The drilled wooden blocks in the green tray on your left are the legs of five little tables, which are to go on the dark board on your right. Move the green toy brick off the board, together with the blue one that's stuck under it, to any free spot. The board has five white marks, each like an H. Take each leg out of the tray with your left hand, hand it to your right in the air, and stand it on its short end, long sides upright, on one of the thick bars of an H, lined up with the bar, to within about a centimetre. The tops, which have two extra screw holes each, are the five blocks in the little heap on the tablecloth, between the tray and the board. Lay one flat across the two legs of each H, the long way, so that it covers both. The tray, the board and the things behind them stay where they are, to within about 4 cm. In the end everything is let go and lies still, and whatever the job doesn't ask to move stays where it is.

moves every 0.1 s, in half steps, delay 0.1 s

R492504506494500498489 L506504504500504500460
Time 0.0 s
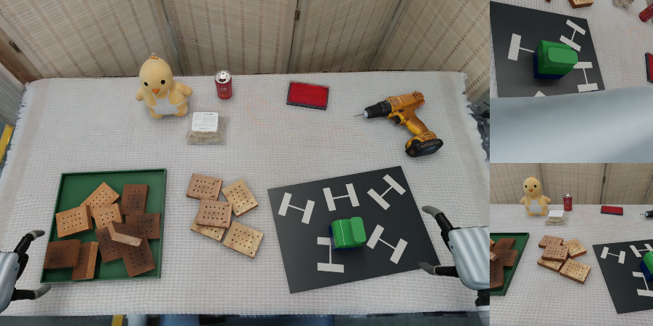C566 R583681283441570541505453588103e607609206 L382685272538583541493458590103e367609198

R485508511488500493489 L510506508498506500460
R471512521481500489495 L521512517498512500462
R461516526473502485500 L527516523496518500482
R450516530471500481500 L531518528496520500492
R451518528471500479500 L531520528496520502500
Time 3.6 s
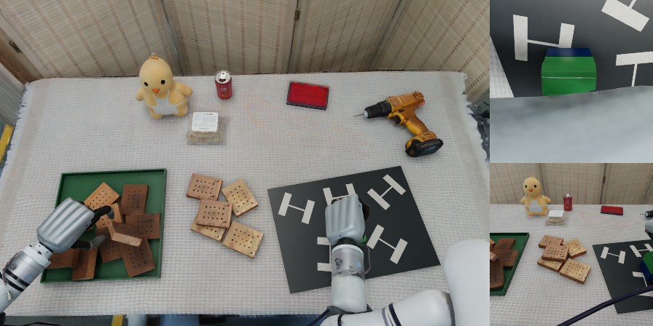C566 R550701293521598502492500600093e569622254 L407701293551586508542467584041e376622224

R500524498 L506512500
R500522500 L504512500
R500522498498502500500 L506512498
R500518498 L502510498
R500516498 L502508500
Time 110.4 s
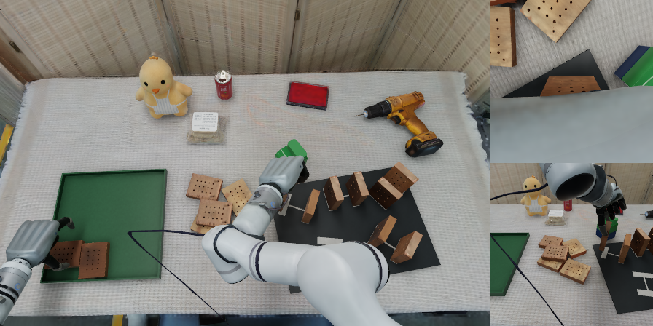C566 R513699316497600501532500595065e521608258 L378712285527596502495500600082e376606228

R510508499500502494490 L477510489498498504500
R510506501 L478508491500500506500
R506504500 L486508491
R506506502498502498490 L488506493
R506508500 L488506493498498502500
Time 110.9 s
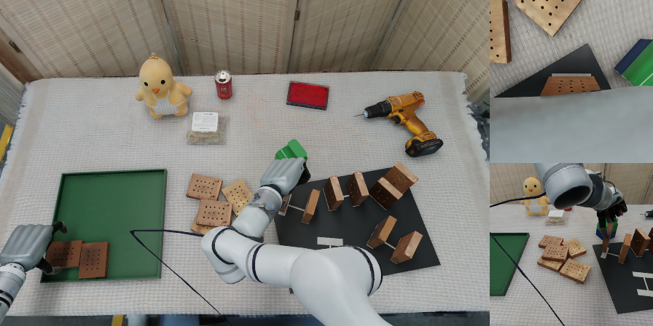C566 R515700316500600501533499594065e519611257 L374714283523597501495500600082e375608227

R504512498 L486508493
R502512498 L486508493498500504500
R502508500500500498490 L488506493
R504504502 L494504494
L496504494
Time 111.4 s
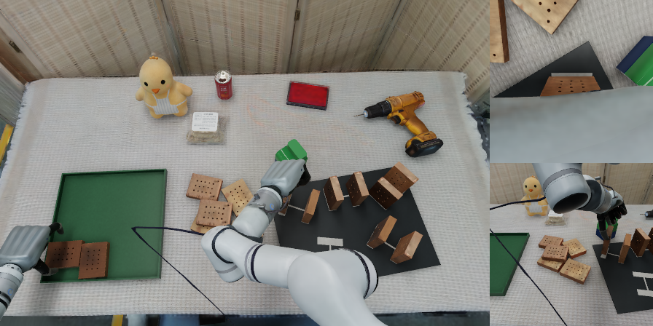C566 R515703315501600500534500594065e519613257 L371715283521598501495500600082e375608227

L498504496
L498504496
L498502496
L498502496
L498502496
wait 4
R498504500 L500508500
R498510500 L500518500
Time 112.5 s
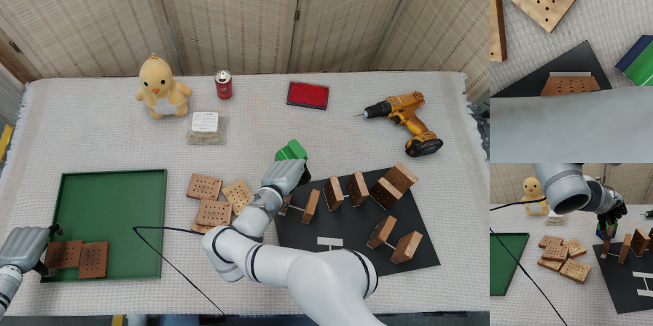C566 R515703316501600500534499594065e519613257 L371716282521598500495501600082e375609227

R498514498 L500524500
R500514498 L500524502
R500512500 L502520502
R500510500 L502516502
R500508500 L500514502
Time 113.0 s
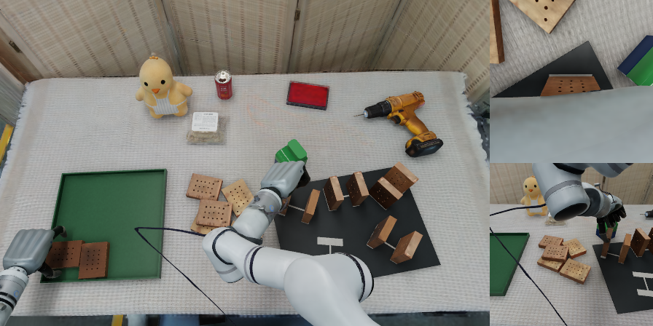C566 R515706316501600500534499594065e518616256 L371721282521598500494501600082e376614227

R500508500 L500514502
R500506500 L502514502
R500506498 L502512502
R500504500 L502508502
hold
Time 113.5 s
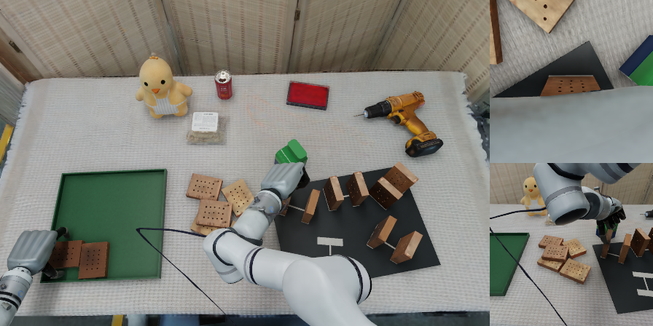C566 R515707316502600500534499594065e518617256 L371724282521598500494501600082e376617226

hold
hold
hold
R500500500500500500536 L500500500502500500460
R500500500500500500536 L500500500502500500460
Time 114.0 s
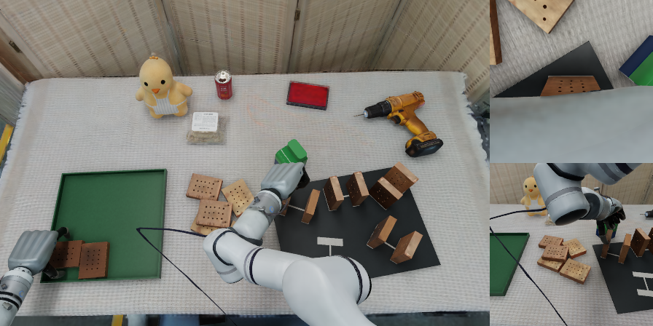C566 R515707316501600500534499594065e518617255 L371725282521598500494501600074e376618226

R500500500500500500528 L500500500500500500460
R500502498500502500506 L500498502500500500460
R500502498 L500498502500500500460
R498502498 L500500500500500500460
hold
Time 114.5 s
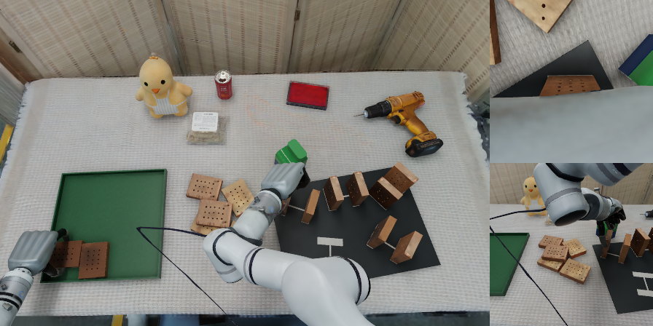C566 R516708316502600501534499594091e518617255 L371725282521598501494501600064e376617226

R498488500 L500488500
R498476498 L500476500
R498458502502498502500 L504458506
R496450502502496504500 L510448508502498498490
R488456503503492510500 L531454516502498494490
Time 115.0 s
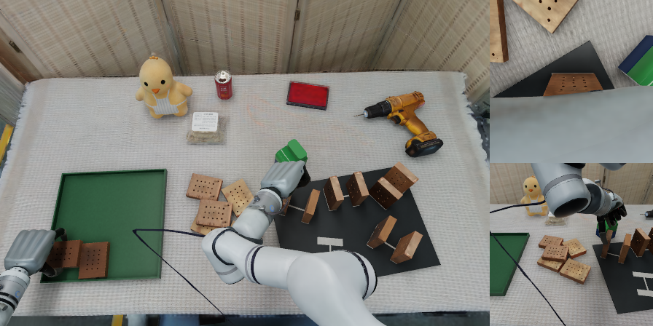C566 R515703315501600500533500594091e519613257 L372719282522598500494501600064e376613227

R480468505505490516500 L545466518500498492490
R478480503505488518500 L561474521499498490490
R478484503505486518500 L561478521499496490490
R478486501505484518500 L563480523501496490490
R478486501505484520500 L561480521503496490490
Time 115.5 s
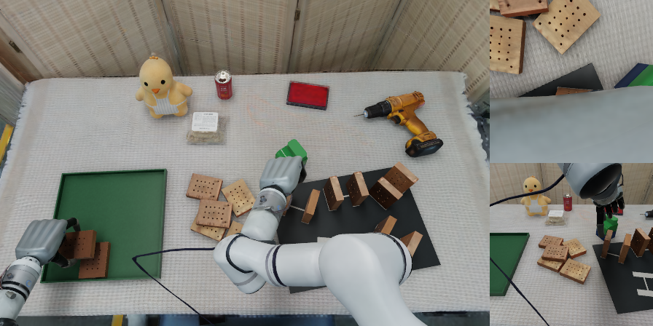C566 R509696315486599504524500597091e527604260 L385712286529596500492502600064e377605230

R480486501505486520500 L563478523503496490490
R480486503505486518500 L563478523503496490490
R480486503505486518500 L565478525505496488490
R480486503507486518500 L563480521505494488490
R480486501507486518500 L565480521505496490490
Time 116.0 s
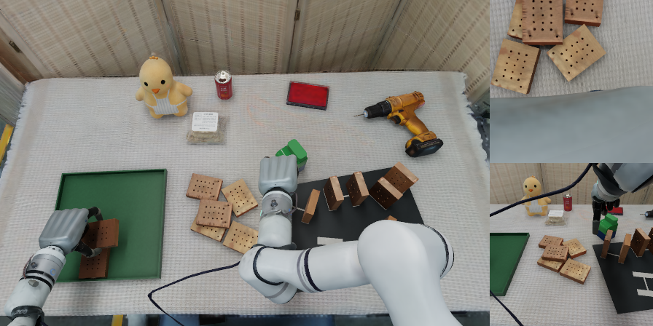C566 R503693315467594505512498599091e537600262 L401707291537593503489501599064e380603235

R480486501505484518500 L565480521505496490490
R480486501505484518500 L565480523505496488490
R480486503505486518500 L565482521507496488490
R478488501505486518500 L565480521506496490490
R480488501507486520500 L567482519506494490490
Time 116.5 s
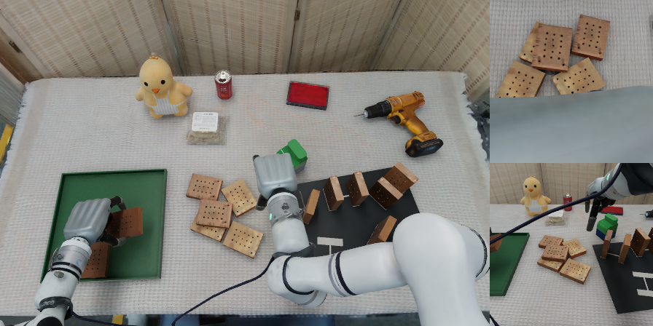C566 R496689315450587504499495600091e547600262 L417702297545589508486498599064e384605240

R480490501507484520500 L567480521509496488490
R482490501505484518500 L567482519509496488490
R480488501505486518500 L565480521508496490490
R480488501505486518500 L567480521510496491490
R480488499505486518500 L565480521510496491490
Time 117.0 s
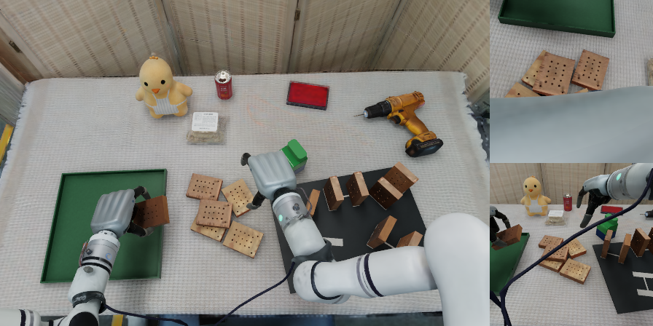C566 R490686314435576501488489599091e556603261 L433698302552584516481492598064e390611245

R480488503507486518500 L565482519511496489490
R480488503507486518500 L565480521513496489490
R478490501507484518500 L563482519512496491490
R476490499505484518500 L565482519512496491490
R478490501505486518500 L565482521514496491490
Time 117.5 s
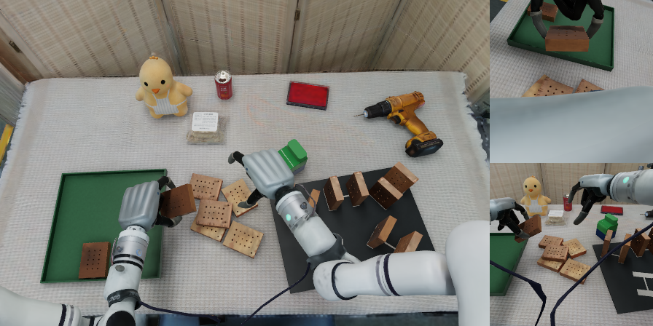C566 R484683314422563495478481596091e564609259 L449693307558577526477484596064e399620248

R474494501505488516500 L561482519514496491490
R476500499505490512500 L553484517512496491490
R480502497504492508500 L537488512508498492490
R480508499502496504500 L524492507506500496490
R476512499 L516494507
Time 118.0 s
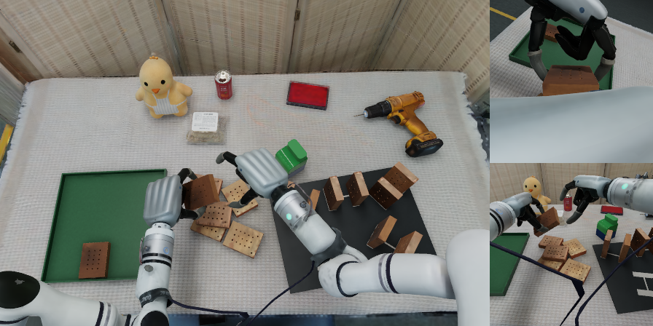C566 R479682314416554490473475593091e567616257 L462690311562570535474477594064e408628250

R474512497502498502500 L514494505504498498490
R480508499 L510494505
R486506501 L508496502
R486506501 L504498502
R488506501
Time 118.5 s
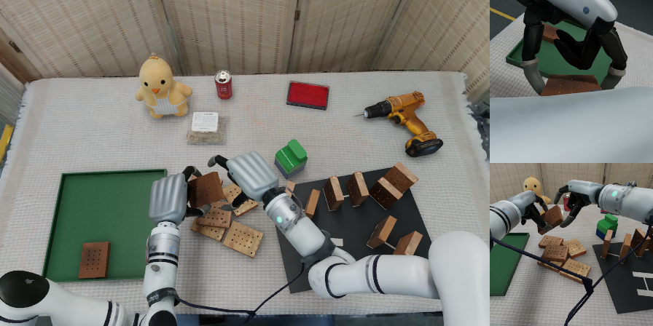C566 R474685313416553489472474592091e563619257 L465689311563569537473475593064e410629251

R488506499
R488506501
R490504501
R496502502
hold
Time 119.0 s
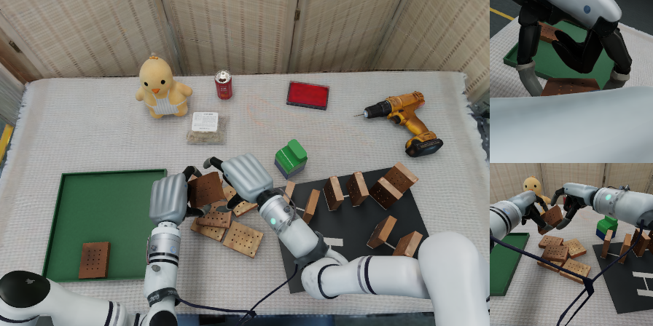C566 R471686313416553489472474592091e561621257 L465689311563569537473475593064e410629251

hold
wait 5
R500500500500500500460
R500500500500500500460
R500500500500500500460
R500500500500500500460
